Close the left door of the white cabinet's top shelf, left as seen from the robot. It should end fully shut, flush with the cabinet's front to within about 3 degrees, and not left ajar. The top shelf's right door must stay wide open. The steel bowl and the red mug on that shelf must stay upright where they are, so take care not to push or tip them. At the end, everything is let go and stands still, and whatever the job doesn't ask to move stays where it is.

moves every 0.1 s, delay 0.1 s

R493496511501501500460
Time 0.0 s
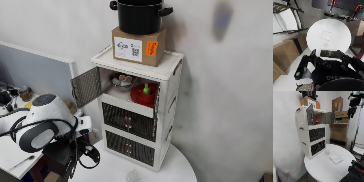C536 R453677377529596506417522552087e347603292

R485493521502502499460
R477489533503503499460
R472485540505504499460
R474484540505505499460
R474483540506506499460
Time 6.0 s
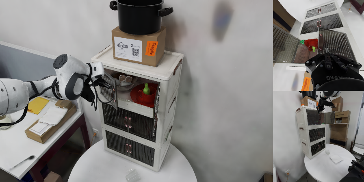C536 R468650470546572553424501565000e381594336

R523498530502493500500
R518498529502493500500
R515496527502494499500
R513495524502495499500
R512495522501496499500
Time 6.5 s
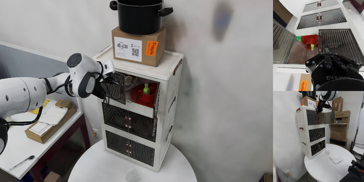C536 R476650479542571557420499560000e392597342

R511496520501496499500
R510497518500496498500
R509497515500497498500
R509498514500497498500
R509497513500497498500
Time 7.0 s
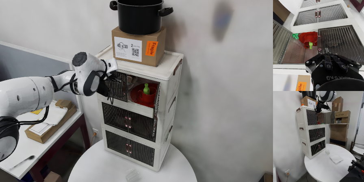C536 R478650484540570559418498558000e396598344

R509497514500497498500
R509497515500498498500
R509497515
R509497515
R509497515
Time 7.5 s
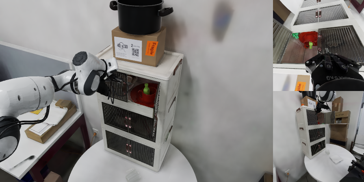C536 R478650484541570558418500557000e396598344

R509497515
R509497515
R509497515
R509497515
R509497515
R505491504
R500486494
R495479482501498499540
R489472470501498499540
R486472463500499499540
R481477457499499499540
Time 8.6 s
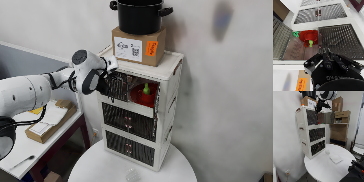C536 R478644482540569561417498556016e393597342

R480483456497500499540
R481488458497500499540
R484491461497500499540
R489495468497500499540
R491497472497500499533
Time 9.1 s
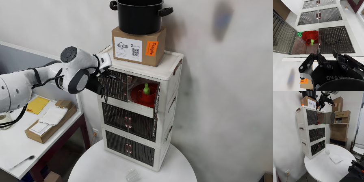C536 R471636471540568561417498556062e381594335

R493498476497500500525
R493498478497499500517
R493497479498499500508
R493497481
R492497482
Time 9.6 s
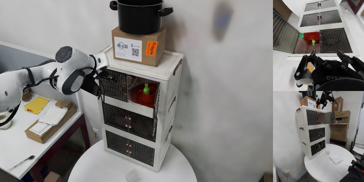C536 R470634466541568561418499557087e377593332

R491497482
R492498484
R493499487
R494501490
R494502491
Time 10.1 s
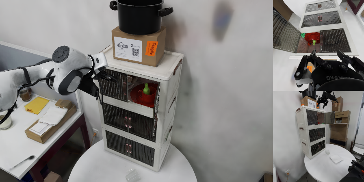C536 R469633464541568560418499557087e374593331

R495502492
R495501492
R496500493
R496500495
R498500498
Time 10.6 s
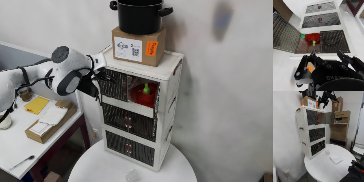C536 R468633462540569560417500556087e373593330

hold
hold
hold
hold
hold
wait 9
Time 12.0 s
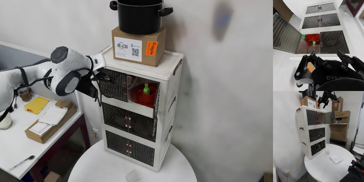C536 R468634461540570560417500556087e372593329

R500498501
R500498501
R500498501
R500498501
hold
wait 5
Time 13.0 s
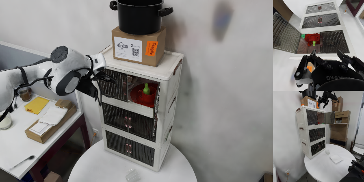C536 R468633462540569560417500556087e372593329

hold
hold
hold
hold
hold
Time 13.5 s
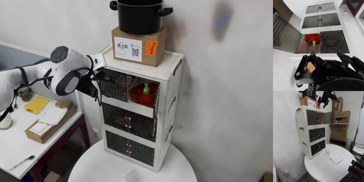C536 R468633462540569560417500556087e372593329

done
